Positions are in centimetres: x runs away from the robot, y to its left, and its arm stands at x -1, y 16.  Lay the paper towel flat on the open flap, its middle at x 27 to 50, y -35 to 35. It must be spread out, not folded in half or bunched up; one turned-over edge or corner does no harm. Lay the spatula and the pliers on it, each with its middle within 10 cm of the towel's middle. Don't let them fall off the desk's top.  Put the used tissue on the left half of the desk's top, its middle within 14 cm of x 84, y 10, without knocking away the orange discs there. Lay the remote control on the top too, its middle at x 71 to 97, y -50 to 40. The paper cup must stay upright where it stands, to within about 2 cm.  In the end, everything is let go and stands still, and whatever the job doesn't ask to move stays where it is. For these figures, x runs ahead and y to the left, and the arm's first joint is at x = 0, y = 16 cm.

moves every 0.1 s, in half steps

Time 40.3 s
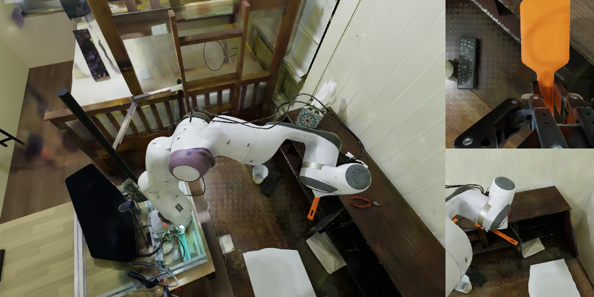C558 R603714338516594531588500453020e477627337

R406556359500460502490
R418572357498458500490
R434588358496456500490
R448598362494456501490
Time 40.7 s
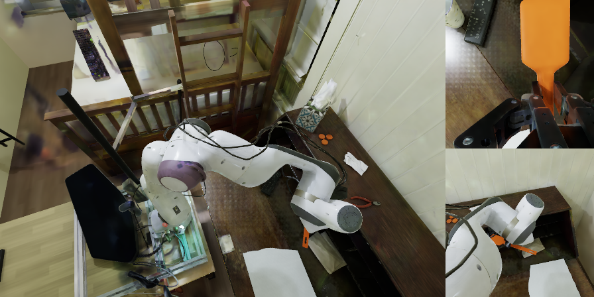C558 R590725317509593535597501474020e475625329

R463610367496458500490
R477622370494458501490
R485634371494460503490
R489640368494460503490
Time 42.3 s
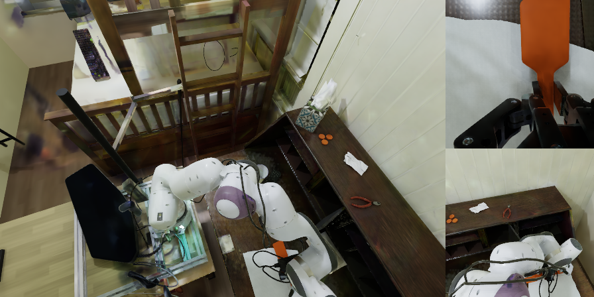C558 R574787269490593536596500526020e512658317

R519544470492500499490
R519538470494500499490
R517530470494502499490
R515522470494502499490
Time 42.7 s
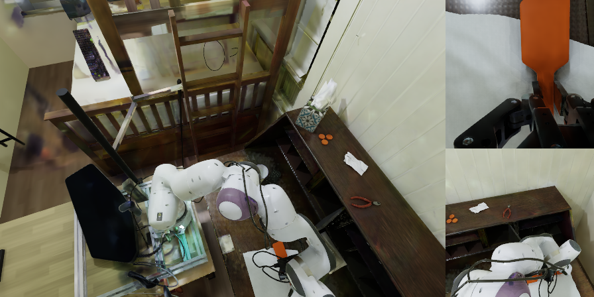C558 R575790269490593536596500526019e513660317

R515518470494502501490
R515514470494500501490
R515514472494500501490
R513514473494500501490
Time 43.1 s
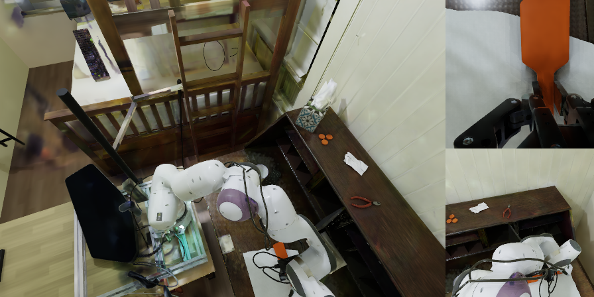C558 R576791268491593536596500527019e514661316

R510514477494502501490
R506512481
R505508489
R504502496
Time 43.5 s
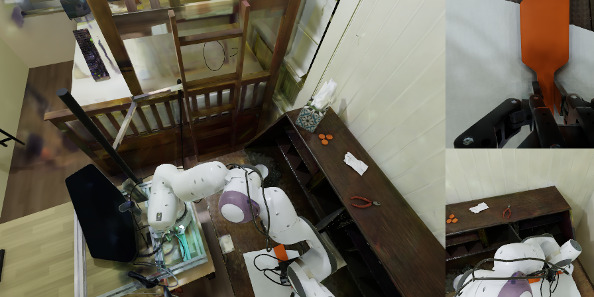C558 R577793265490594534596500527019e515663316

hold
R500496502
R498496502
R498496502
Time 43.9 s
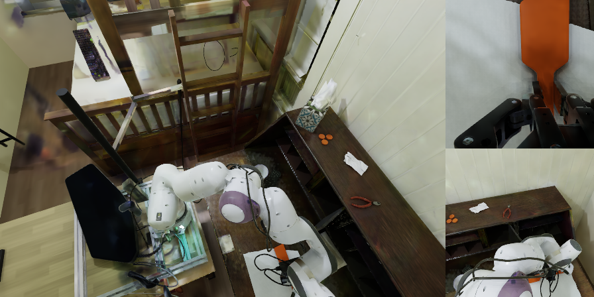C558 R577793265491594534597500526019e515663316

R498496502
R498496502
R498496502
R498496502
R498496504
R498496504
R498496504
R498496502
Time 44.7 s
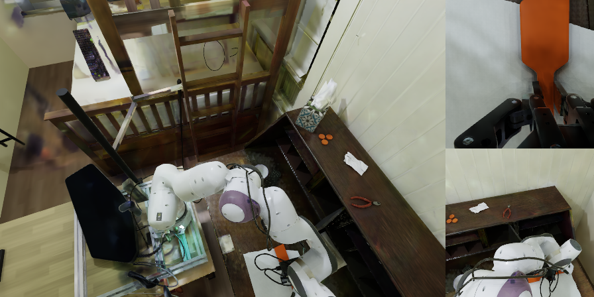C558 R577793265491594533597501526019e515663316

R496498502
R496498502
R496498502
R496498502500500500540
R496498502500500500540
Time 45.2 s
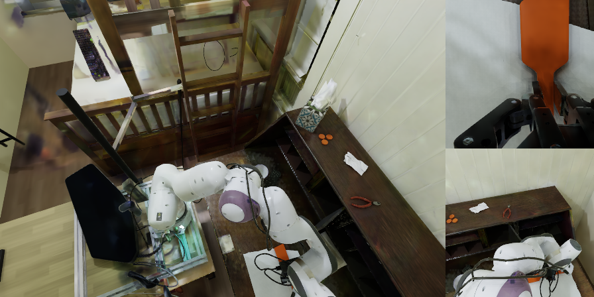C558 R577792265491594533597501526024e515663316

R498498502500498500540
R498498500500498500540
R498470500500498500538
R498442502500498500529
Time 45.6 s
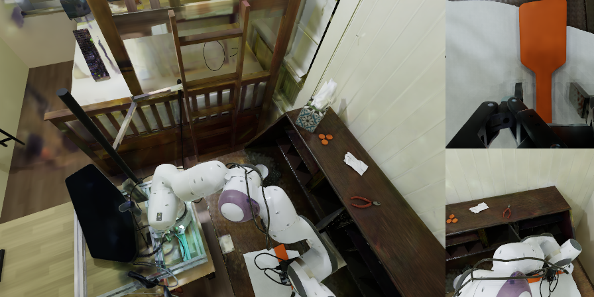C558 R577791265491594533597500525060e514661317

R492402525500492500520
R485372550500486500511
R473374597500462498500
R465386634500440496500
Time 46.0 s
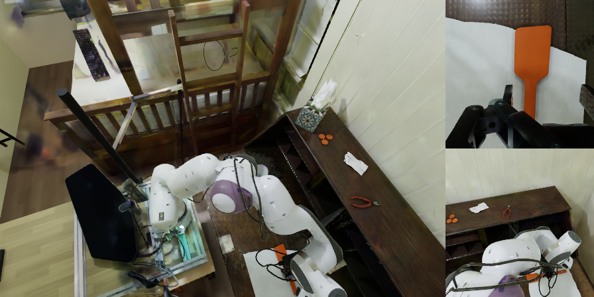C558 R578775272491595531594498535076e508651321

R458412663497416492500
R457430671497402488500
R462448669494390484500
R470456666494382480500
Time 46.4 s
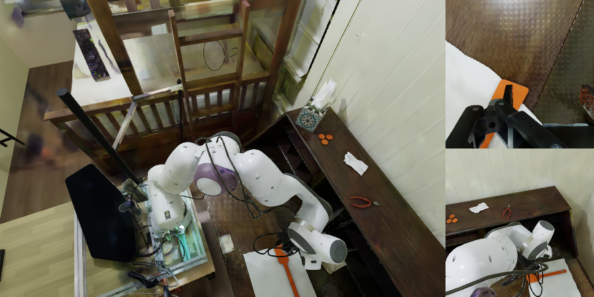C558 R574764299482596524567494574076e495638331

R480464661494376479500
R490468658494374479500
R499474655494372477500
R509480654494372477500
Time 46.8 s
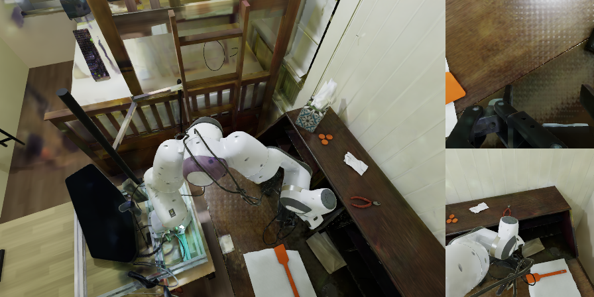C558 R573760327482598510510492599076e485631337

R519490651494372479500
R527498650494374479500
R537506649492382479500
R543510648492388481500
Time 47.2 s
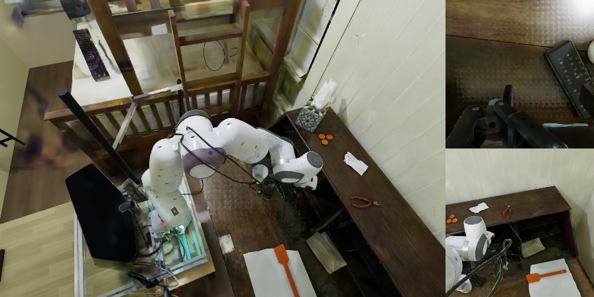C558 R575760354490600500451495587076e481630342

R545524648492398483500
R551540648490408485500
R546566624491436489500
R540590603491462493500
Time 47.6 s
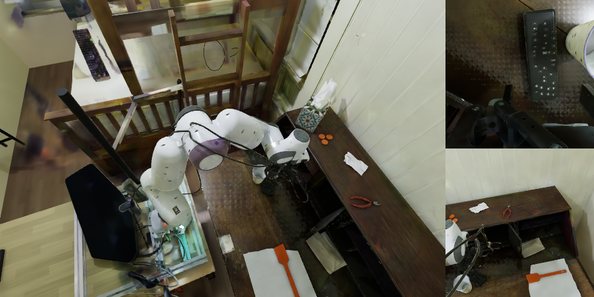C558 R576764378498600497421500561076e482633349

R537592567492480497500
R534584543494488497500
R534556521496492496500
R533532511498496498500
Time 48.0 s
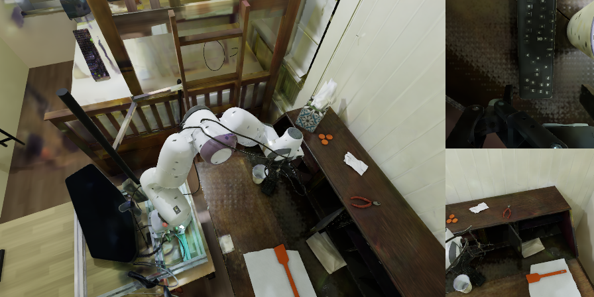C558 R576774385499600494417502556076e487638355

R531514505
R531506505
R528506503
R524508502
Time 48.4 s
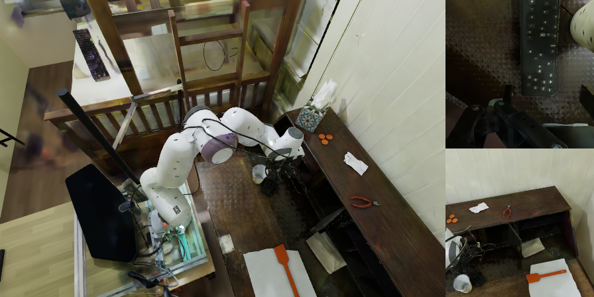C558 R578774385499600494417503556076e488639356

R520510500
R514510499
R506508499
hold
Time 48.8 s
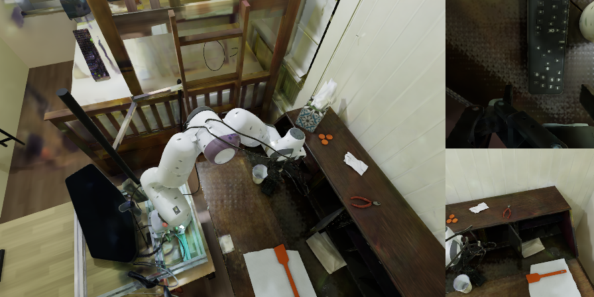C558 R581776385500600494417503555076e490641357

hold
R496494500
R496494500
R496494498
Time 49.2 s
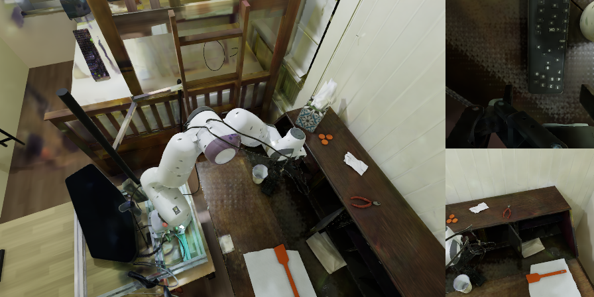C558 R581776386499600494416503555076e490642357

R496496498
R496496498
R496496498
R496496498
R496496500
R496496500
R496498498
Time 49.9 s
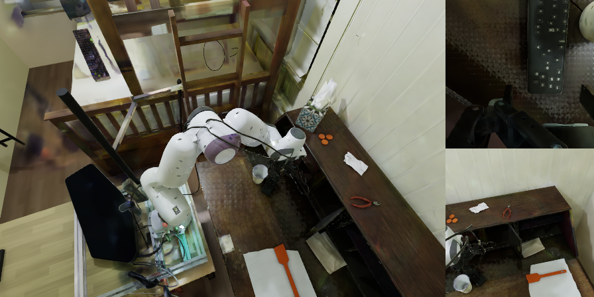C558 R581776385499600494417503555076e490641357

R496498498
R496500498
R496500498
R496500498
hold
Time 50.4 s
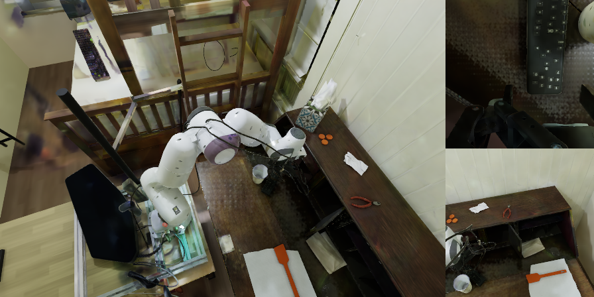C558 R580776385499600494417502555076e490641356

hold
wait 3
R498520504
R495540507
R495564509
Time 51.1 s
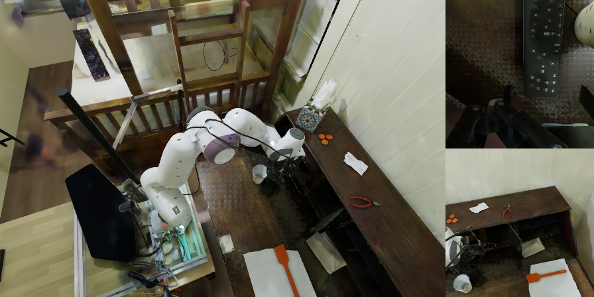C558 R578777386498600494416502555076e490641357

R499584510500500496500
R507588507
R513584505
R517568504
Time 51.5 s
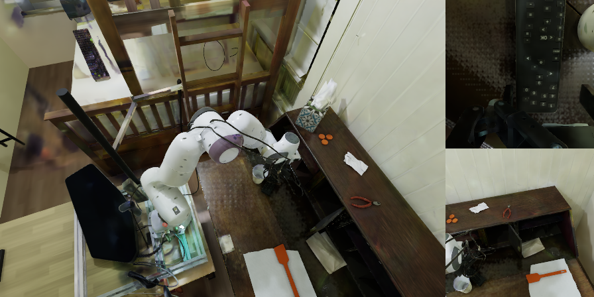C558 R576787386498600493416502554076e493645359

R519554504
R523540506
R523532508
R525524508
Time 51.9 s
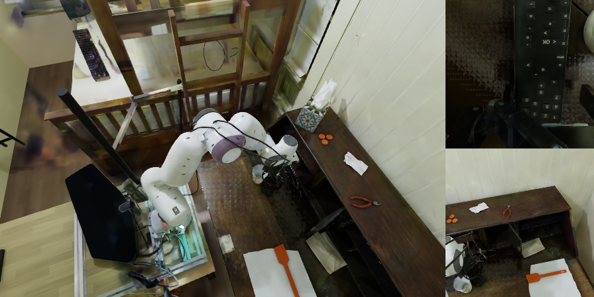C558 R576792386498600493416502555076e495647360

R523520508
R523516508
R523516508
R523516508
R523516508
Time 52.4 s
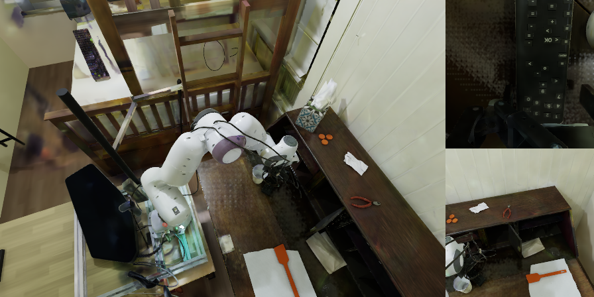C558 R577792386499600494416502555076e495648360

R519516506
R513512505
R508508503
R504502502
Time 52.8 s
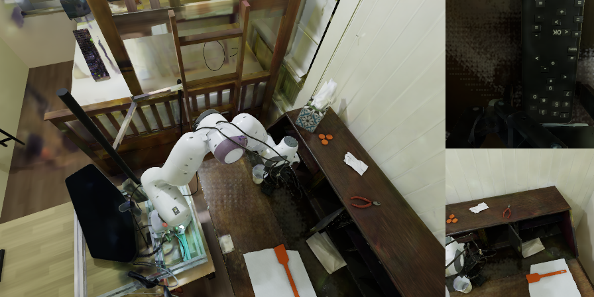C558 R579794387500600494416503555076e497650361

hold
R498496500
R496496498
R496496498
R496496498
R496496498
R496496498
R496496498
R496496498
R496496498
R496496498
R496496498
R496496498
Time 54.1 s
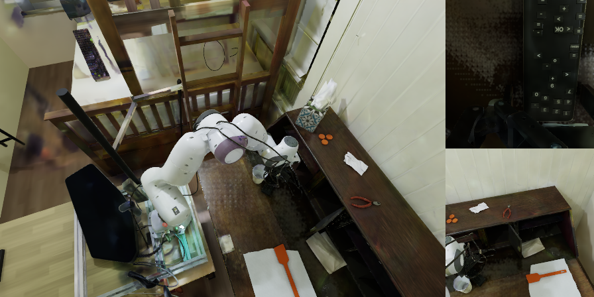C558 R579794387500600494416503555076e497650361

R496498498
R496498498
R496500498500500500460
R498500498498500500460
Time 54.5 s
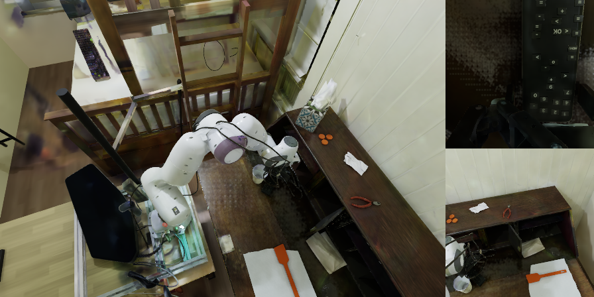C558 R579794386500600494416503555068e496650361

R498500500500500500460
R500500500500500500460
R500500500500500500460
R500502500500500500460
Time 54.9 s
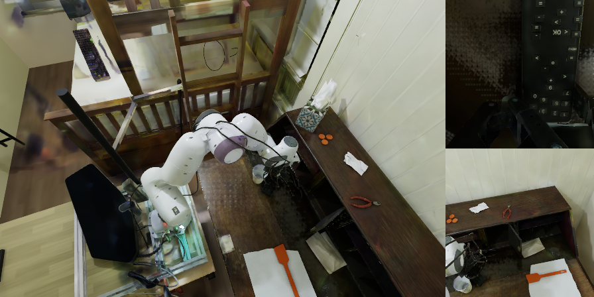C558 R579794386500600494416503555055e496650361

R500502500500500500460
hold
R504474496
R507448491
R512404483
R515366472
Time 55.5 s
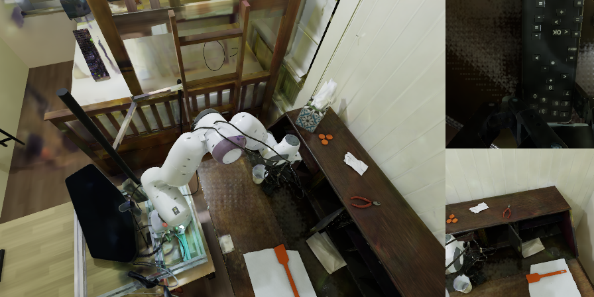C558 R580788387500600495417503555055e494647359

R516338460496496502490
R513324450496490502490
R506330443496478502490
R502340438496468502490
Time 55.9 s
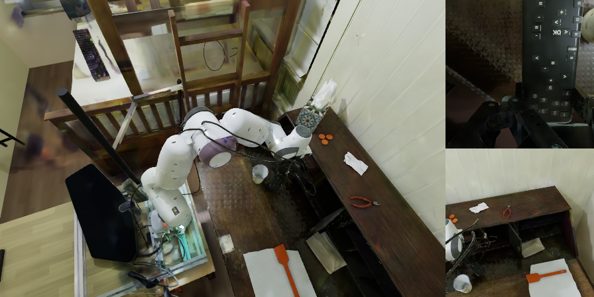C558 R583763382500600496414502550055e487636351

R498370440496468502490
R497396446494472503490
R494438460494482503490
R495472474492490503490
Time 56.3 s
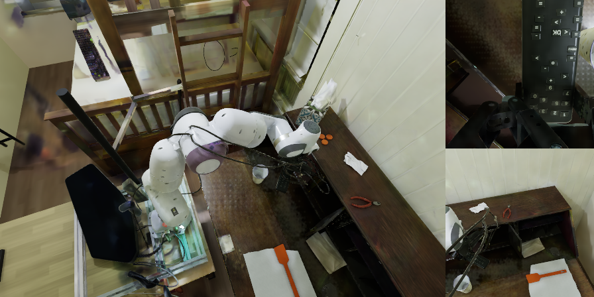C558 R583747376500600498408501539055e480630344

R498494482492494501490
R501502486492496501490
R503502488492498501490
R505498487494498499490
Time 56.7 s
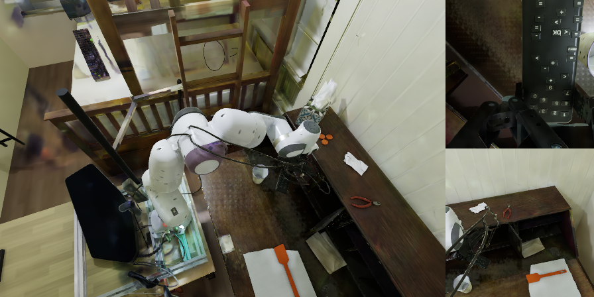C558 R582747375499600496407501537055e480630344

R505498491
R505498493
R504498496
R504498498
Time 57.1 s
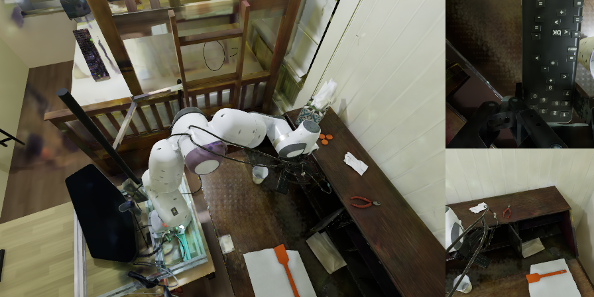C558 R583747374500600495407502536055e480630344

hold
hold
hold
R502498504
